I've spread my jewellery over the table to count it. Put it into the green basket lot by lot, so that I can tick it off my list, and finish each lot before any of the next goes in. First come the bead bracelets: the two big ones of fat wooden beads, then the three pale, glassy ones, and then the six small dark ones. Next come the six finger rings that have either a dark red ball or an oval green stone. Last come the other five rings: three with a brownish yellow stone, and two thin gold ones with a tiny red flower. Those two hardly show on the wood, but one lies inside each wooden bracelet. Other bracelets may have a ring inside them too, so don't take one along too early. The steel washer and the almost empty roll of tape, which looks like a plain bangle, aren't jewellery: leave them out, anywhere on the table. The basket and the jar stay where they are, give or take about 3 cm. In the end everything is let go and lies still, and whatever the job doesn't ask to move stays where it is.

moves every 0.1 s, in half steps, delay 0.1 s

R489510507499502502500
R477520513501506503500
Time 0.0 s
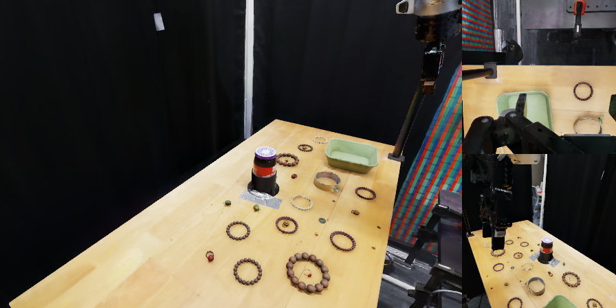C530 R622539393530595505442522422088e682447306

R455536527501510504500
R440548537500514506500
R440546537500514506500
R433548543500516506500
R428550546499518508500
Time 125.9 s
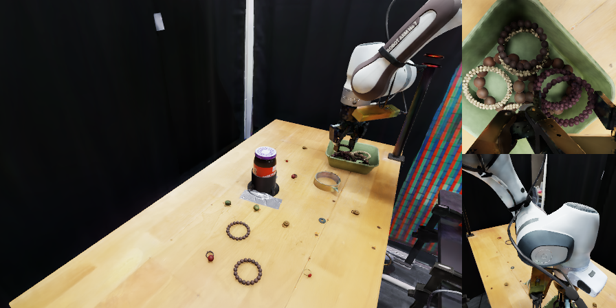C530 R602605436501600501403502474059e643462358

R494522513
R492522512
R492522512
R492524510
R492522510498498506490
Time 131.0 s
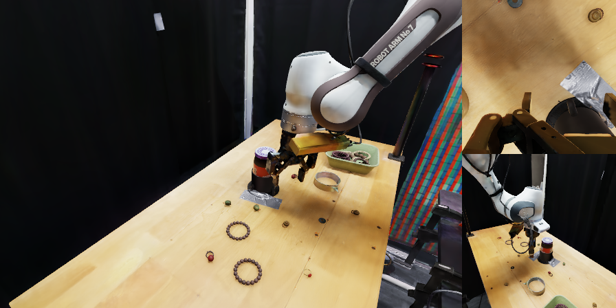C530 R536605382496600499404496472078e623467343

R448514454501502490500
R446514453503502490500
R437514448503504490500
R451512457503504490500
R447514455503504490500
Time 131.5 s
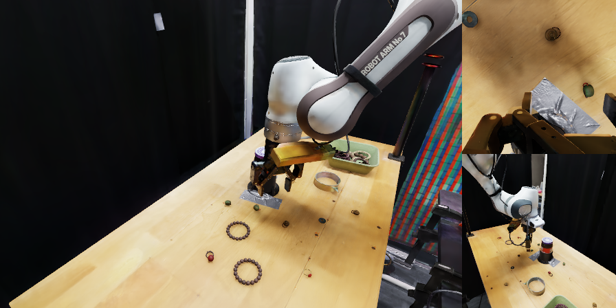C530 R526606374496600498404496472078e618471341

R445514455503502490500
R436516450503502490500
R449514458503502490500
R447518457503504490500
R443520456505504491500
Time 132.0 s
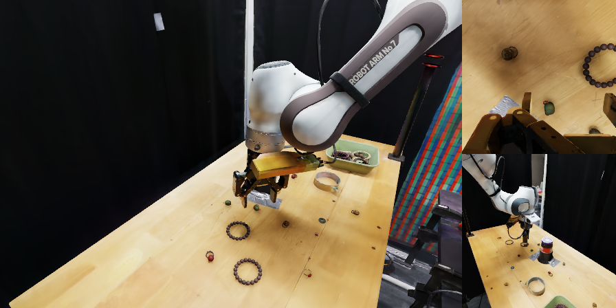C530 R514608364496600497404496472078e611477339

R440520453505504491500
R445532457505502491500
R457540465505502491500
R468546477505504491500
R483536488505504491500
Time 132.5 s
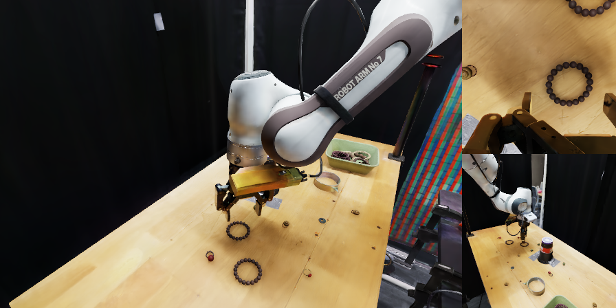C530 R505612356496600497404496472078e606483337

R493534496505504491500
R500530500505502491500
R502528501507502492500
R504526499506502494500
R504520499506502494500
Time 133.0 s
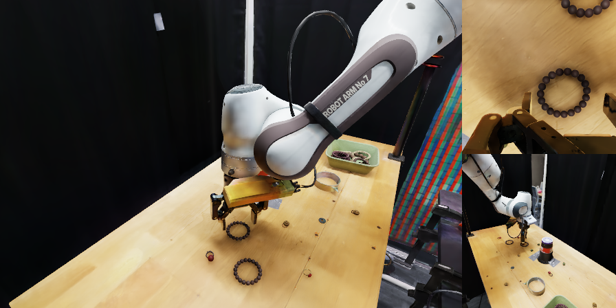C530 R503617356497600497404497472078e603488337

R503520499506502494500
R500522500506502496500
R500524500506502496500
R502522501506502496500
R500518500506502496500
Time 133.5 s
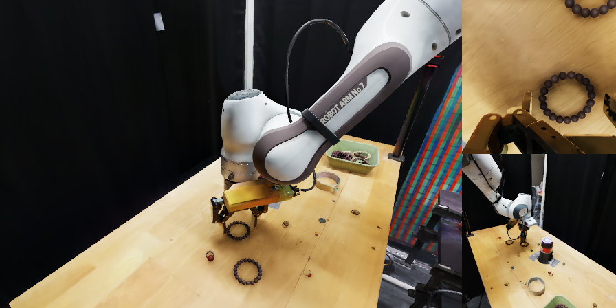C530 R504620356498600497404497472078e602489337

R500512500508502496500
R500508500508502496500
R500506500508502496500
R500506500508502496500
R500506500505502497500
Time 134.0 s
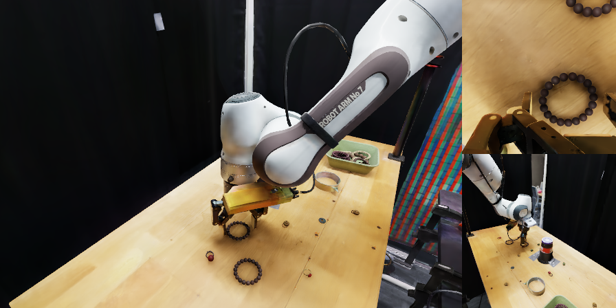C530 R503620356499600498404498473078e602490337

R502506501
R503504503
R503500505
R503498505
hold
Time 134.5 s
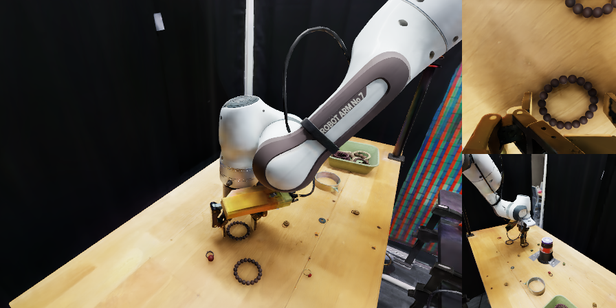C530 R503621356499600500404499473078e601491336

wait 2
R503498497
R503498497
R503498497
R503498497499500497460
R503498497501500498460
R501498498500500500460
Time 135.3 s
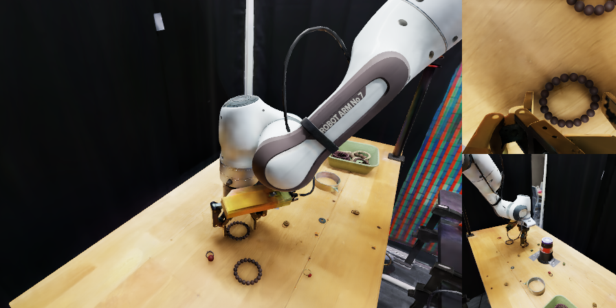C530 R504621356500600500404500473065e601491336

R499498497500500500460
R501496498500500500460
R501496498500500500460
R503496499500500500460
R502496501
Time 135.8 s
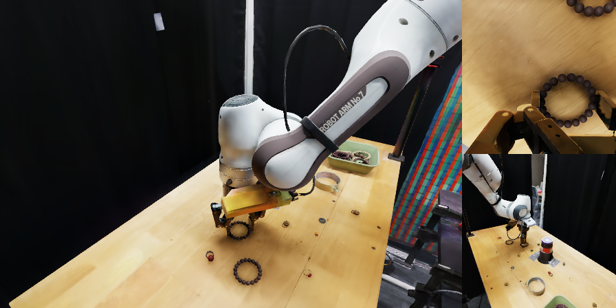C530 R504621356500600500404500473062e602489336

R502496501
R502496501
R502496501
R502480501
R502464501
R512436508
R525412514
R549416531
R572428543
R591444551
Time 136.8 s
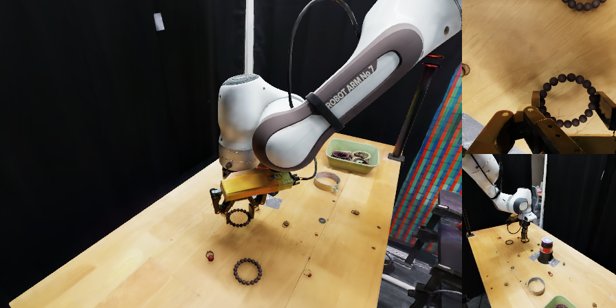C530 R505609360500600501403500474062e606484336

R579466536
R581478537
R581484537
R584488544497496503490
R567490534498496506490
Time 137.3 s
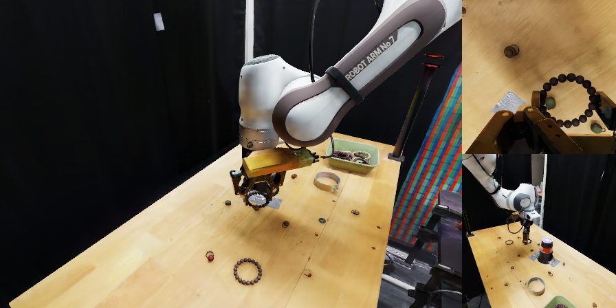C530 R519604369503600501403503475062e613475339

R567490539498496508490
R569490539498496508490
R577490546498496508490
R562490535497498510490
R564490536497498510490
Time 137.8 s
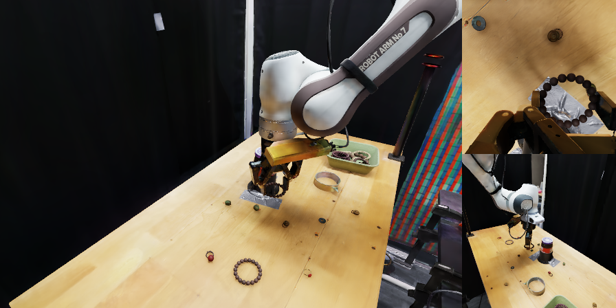C530 R531604378504600500403504474062e619470341

R567490539499498510490
R576490546499498508490
R560490534499498508490
R563490538499498508490
R565490538499496508490
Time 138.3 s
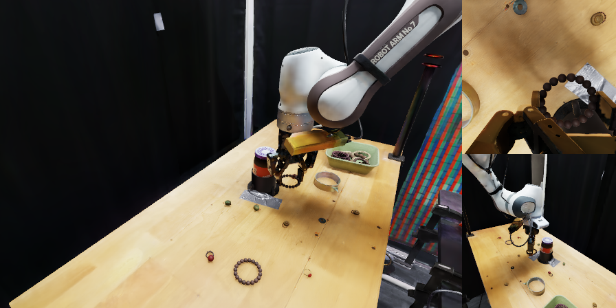C530 R544603387504600500403504475062e625465343

R574490545499496510490
R558490536499496510490
R560490541499498508490
R564488542499498508490
R570490548499498508490
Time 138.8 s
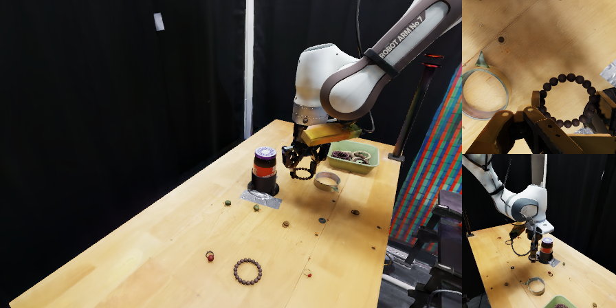C530 R555602394504600500403504474062e630463344

R557490540499498508490
R558490542501498509490
R558490546501496509490
R565490553501496509490
R551492542501498509490
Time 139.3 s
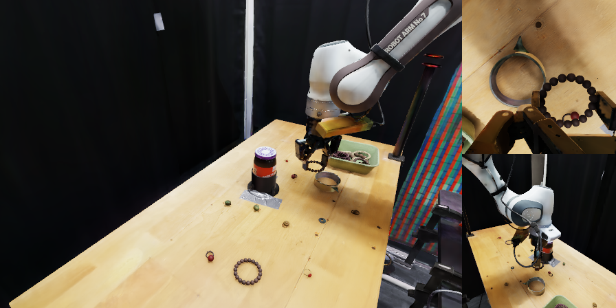C530 R566601403504600499403504474062e634461346

R554490547501498509490
R555490550501498509490
R563490558501496509490
R550492548501498509490
R550492552501498509490
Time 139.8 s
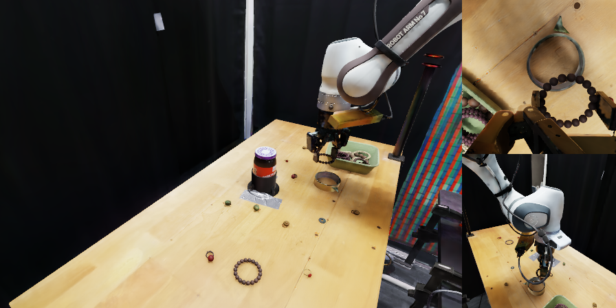C530 R578600413504600499403503474062e638460348

R550492554501498509490
R555492562501496509490
R544492552503496509490
R542490558504498508490
R542490564504498508490
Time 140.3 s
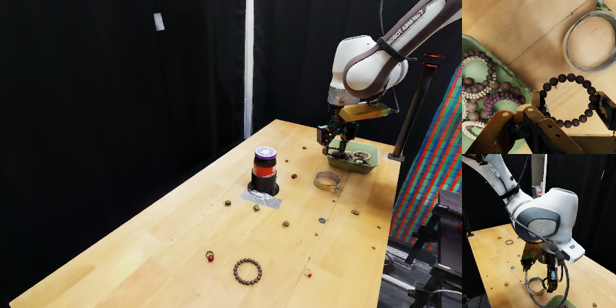C530 R589600424503600498403502474062e641459351

R545490576504498508490
R535492562502498507490
R536496569502496507490
R536500571501496504490
R541504581
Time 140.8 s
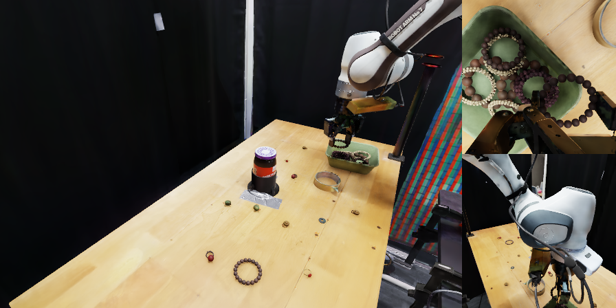C530 R596597434501600500403501474062e643460354

R533506567
R534514570
R538520571
R537522573
R537532567
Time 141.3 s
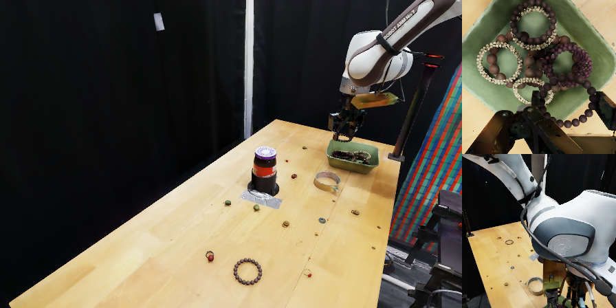C530 R605599447502600500403502474062e644463360

R530538556
R521542545
R508534532
R503532524
R498530520500498506490
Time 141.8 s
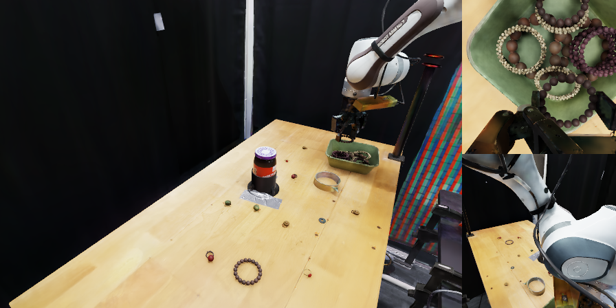C530 R610604451502600499403502474062e643466364

R498528518500498506490
R500528519502498507490
R498522518503498505490
R496522518504498506490
R494524517504498506490
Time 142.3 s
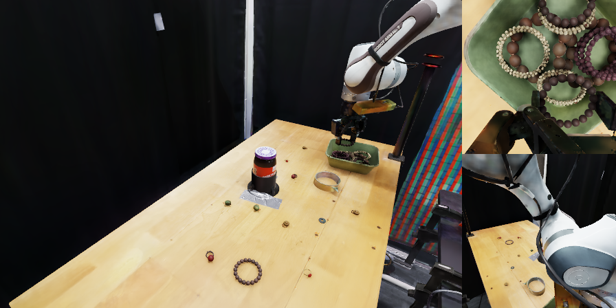C530 R611607451503600497403502474062e642468366

R495526515504498508490
R495524515504498508490
R493518516506498508490
R492514518506498506490
R492510518506498506490
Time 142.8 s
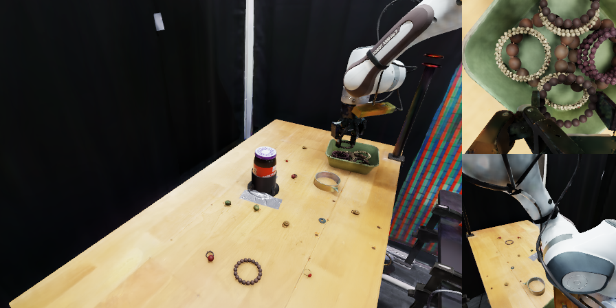C530 R611609451503600497403502474062e642469367

R493508516504498506490
R493508516504498506490
R494508513504498506490
R497506510
R498504506
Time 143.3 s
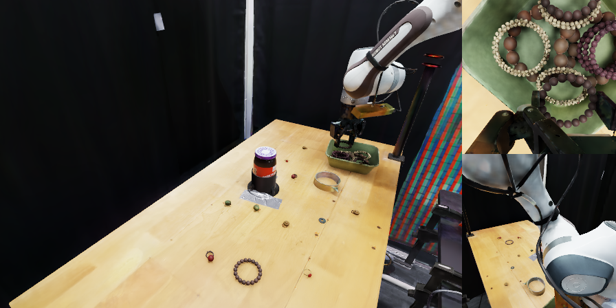C530 R610610453501600500404500474062e642470368

hold
hold
hold
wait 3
R501498498498500499514
R501496498498500499509
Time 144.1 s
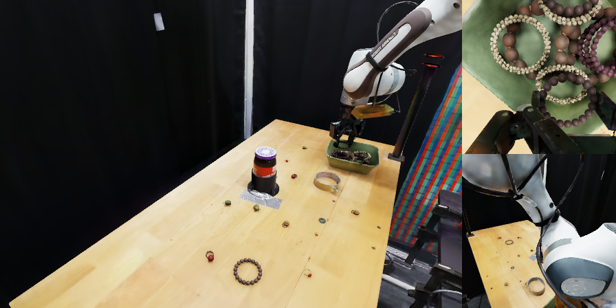C530 R610610454500600500404500473062e642470368

R502482494498500499509
R503468490
R494442473498500499507
R488418454498500499507
R473426428496500499505
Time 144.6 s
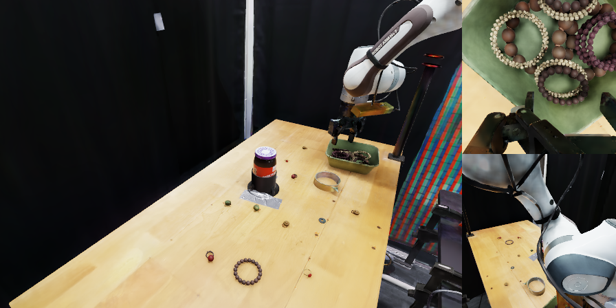C530 R607605454498600501404499473078e643468365

R461444405
R453466392495502496500
R468484410496502494500
R469492414498504493500
R470496417500504494500
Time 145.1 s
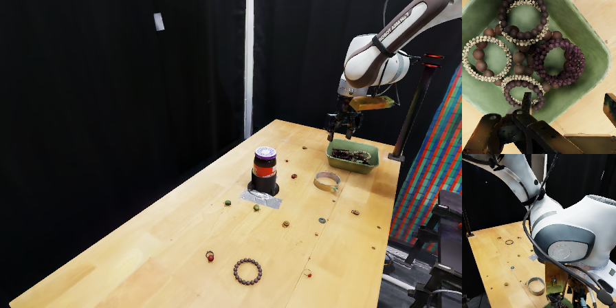C530 R598600442497600499404497471078e643463359

R463498412500504494500
R471496427
R467496428
R465496427503504497500
R458498421505504497500
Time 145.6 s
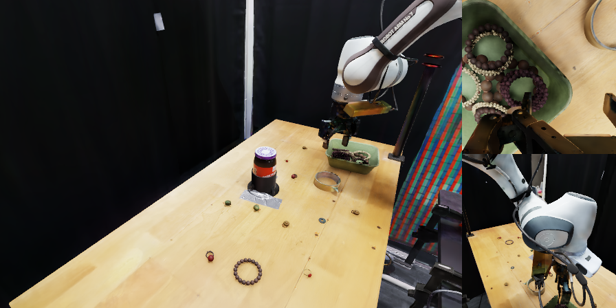C530 R589601429498600497404498472078e641461355

R469498435505502497500
R467498433505502497500
R466498430503502497500
R460498422503504497500
R469496435503504497500
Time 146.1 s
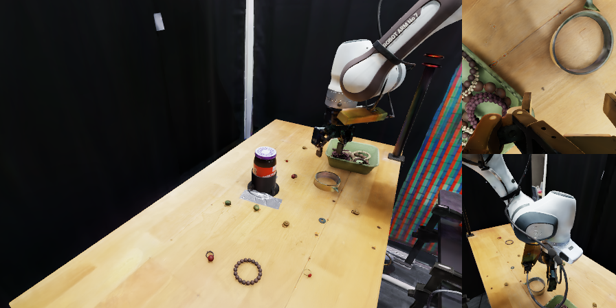C530 R580602417498600497404498471078e639460351

R467496433506504496500
R465498432506504496500
R460498424505504497500
R468498437
R469498435
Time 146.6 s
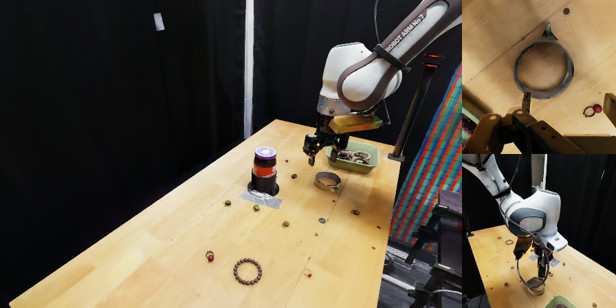C530 R570603405499600497404498471078e636460348

R467498434505502497500
R459500426505502497500
R467498439505502497500
R466500436505504497500
R464502436505504497500
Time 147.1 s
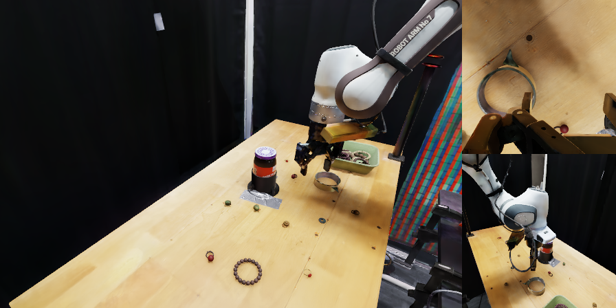C530 R561603394499600498404498471078e634460344

R458504429505504497500
R466506443
R462508441
R456510441
R448512435
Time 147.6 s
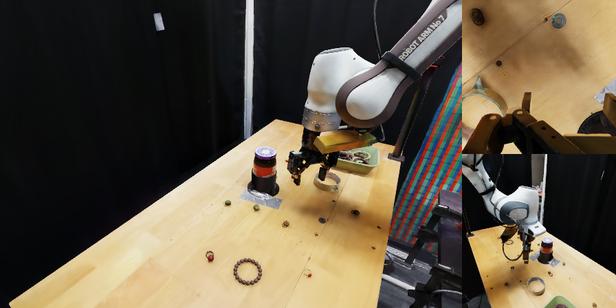C530 R553603382499600498404498471078e631460341

R456512448
R452512447
R450512446
R445514438
R455512450
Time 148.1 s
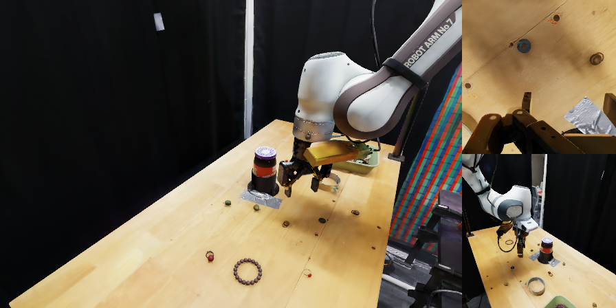C530 R543604369498600498404498471078e627462338

R453514445
R451514444504502495500
R445514436504502495500
R458512448504502495500
R457512446502502494500
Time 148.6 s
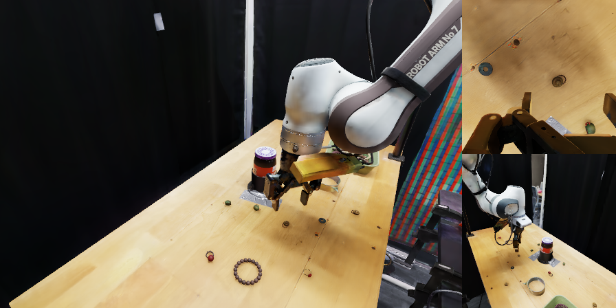C530 R534606358497600498404496471078e622465336

R455512443502504492500
R450512435502504492500
R460510447504504493500
R459512445504502493500
R458512442505502491500
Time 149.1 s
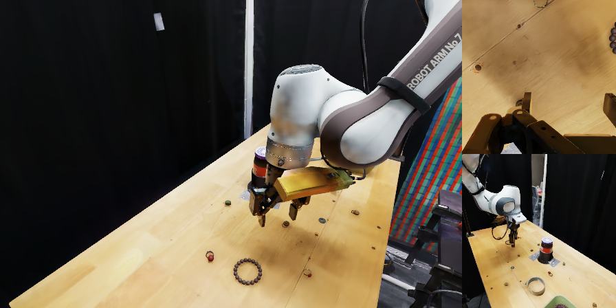C530 R524607347496600498404496471078e617468333

R452512436505502491500
R460512449505504491500
R457516446504504493500
R455518445504504493500
R452518442504504493500
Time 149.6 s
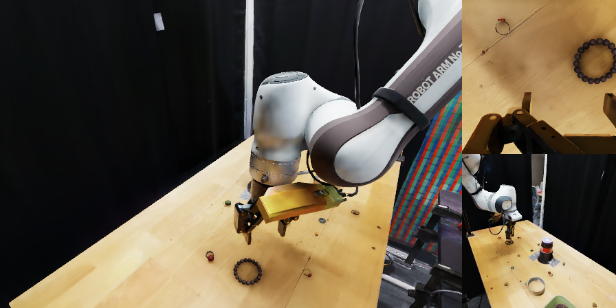C530 R515608336497600497404496471078e612473329

R457530446505502491500
R466538457507502492500
R475542469506502494500
R486536485506504494500
R493534496506504494500
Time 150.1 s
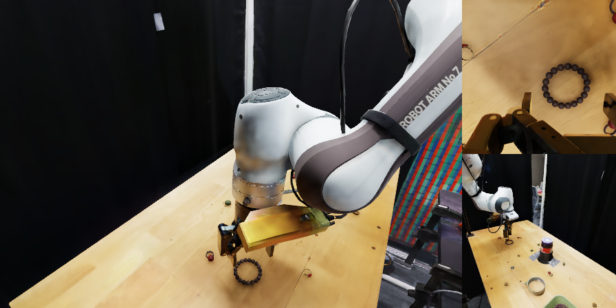C530 R509613327497600497405497470078e607478327

R497530501506504494500
R499528502506502494500
R501528503508502496500
R503522503508502496500
R504520501508502496500
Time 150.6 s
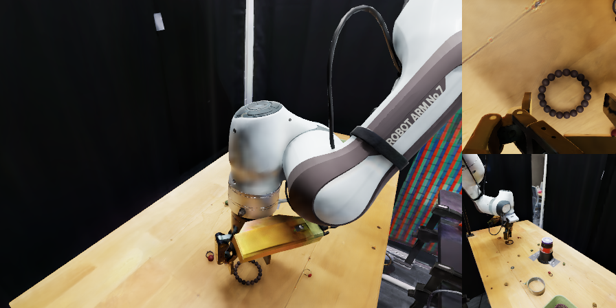C530 R508617327499600497404498471078e605482327

R501522503507502498500
R499524502507502498500
R499522502507504498500
R497516501507504498500
R497512503507502498500
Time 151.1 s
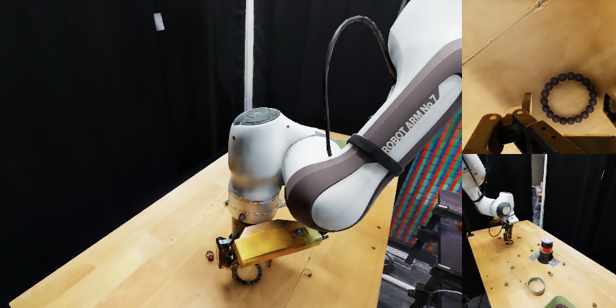C530 R508619327500600496404499471078e604483327

R497508503506502500500
R499508502506502500500
R501508503507502498500
R499506502506502500500
R499506502
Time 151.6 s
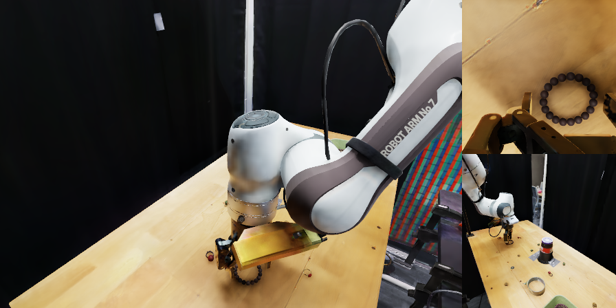C530 R508620327500600498404499471078e603484327

hold
hold
hold
hold
hold
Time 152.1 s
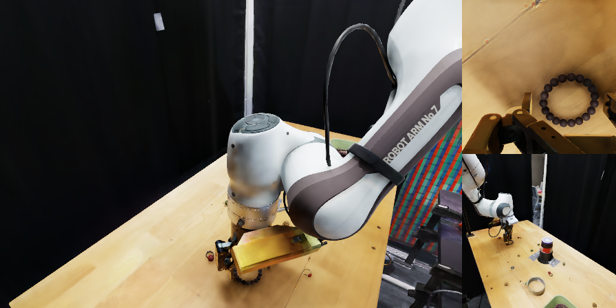C530 R508621327500600500404500472078e603484326

hold
hold
R501498498500500500460
R501498498500500500460
R501498498500500500460
R501498498500500500460
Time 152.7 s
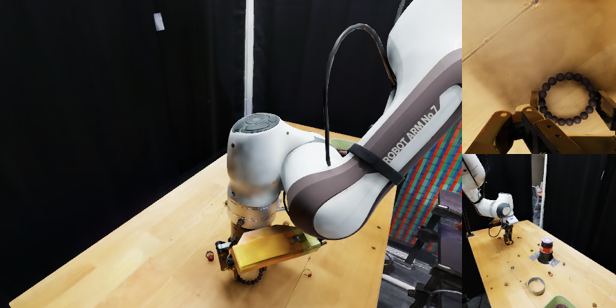C530 R508620327499600500404499472062e603484326

R503500499501500498460
R503500499501500498460
R503500499501500498460
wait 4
R502482501
R502466501
R520440517
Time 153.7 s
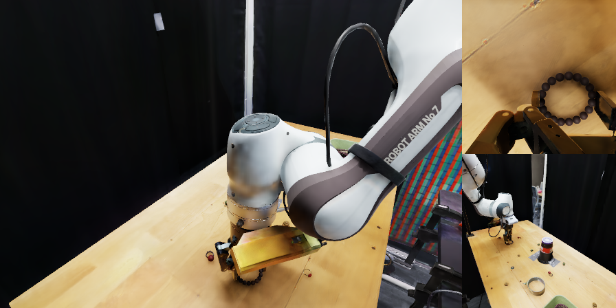C530 R507620327499600500404499472062e604483326

R538418533
R561420551
R580432564
R595446569
R586464553496496499490
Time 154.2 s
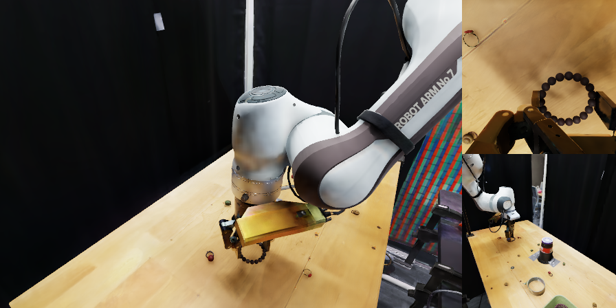C530 R513610336500600502403500474062e609476328

R584472551496496501490
R583476550496494501490
R583478556495494503490
R569478546494496504490
R569478548494496506490
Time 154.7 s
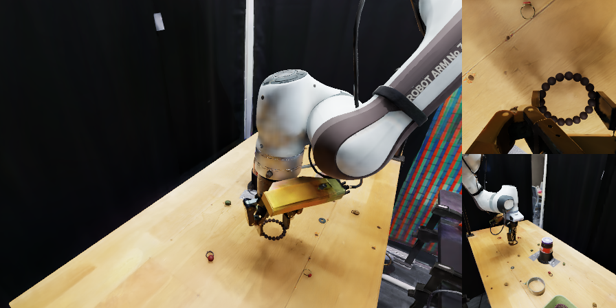C530 R525607348503600502404503473062e616469331

R572478549496496507490
R579478555496496505490
R567478545496496505490
R567478547496496507490
R569478548496496507490
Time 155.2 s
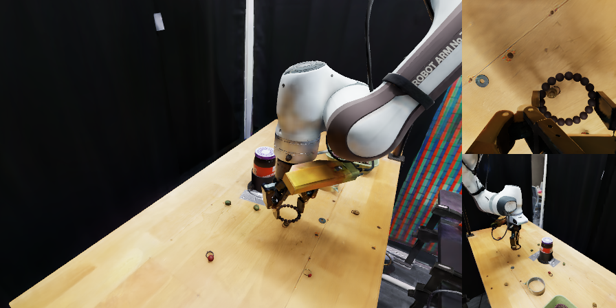C530 R536606358503600501404503473062e622465334

R576478556496496507490
R565480546496496505490
R567478547496496507490
R566478549498496508490
R572478555498496508490
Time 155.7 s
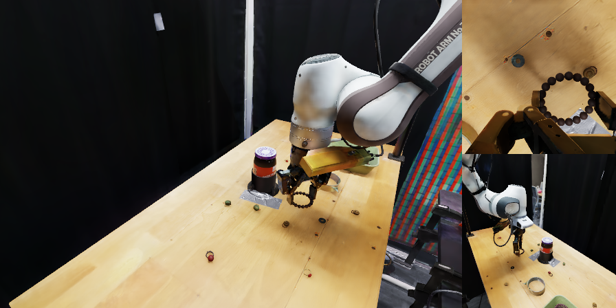C530 R548604370503600501404503473062e628461337

R563480546498496508490
R565478546498496508490
R566478549498496508490
R572478555498496506490
R561480545498496506490
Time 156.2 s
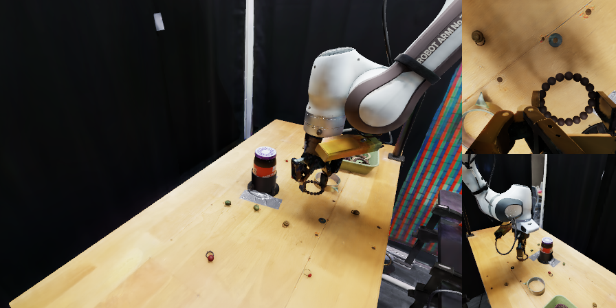C530 R558602380503600500404503473062e633458338

R563480546498496508490
R564480548498496508490
R572480555498496508490
R561482545499498508490
R562482548499498508490
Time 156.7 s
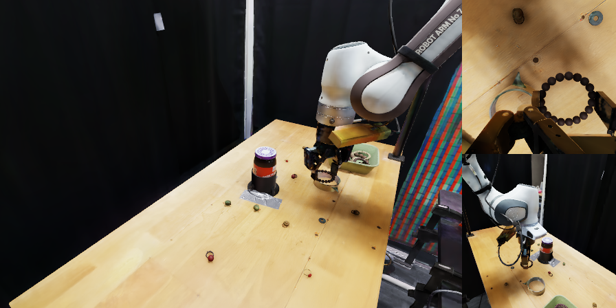C530 R569601391503600500404503473062e638457340

R562480548500496506490
R568480556500496506490
R558482546500496506490
R560482547498496508490
R562482548498496508490
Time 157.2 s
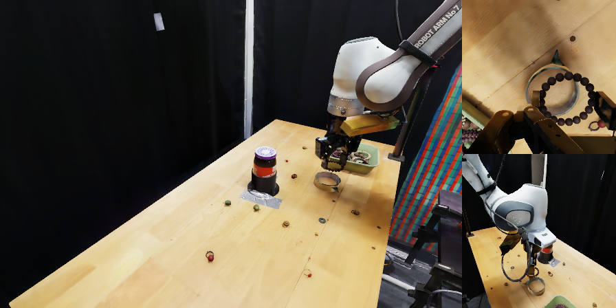C530 R580599403503600500404502473062e642455342

R569480554498496506490
R560482543498496506490
R562480543498496506490
R564480544498496506490
R570480550498496506490
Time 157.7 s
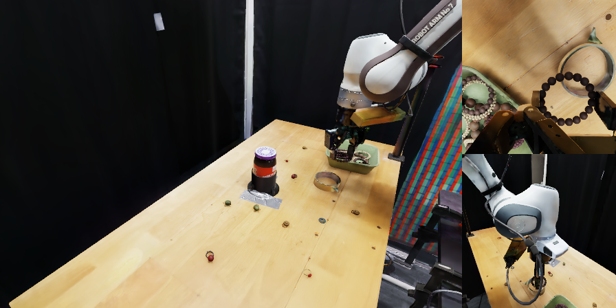C530 R590598413502600501404502473062e645455344

R560480541498496506490
R560480543496496505490
R561480545497496503490
R565478553497496503490
R553480545497496503490
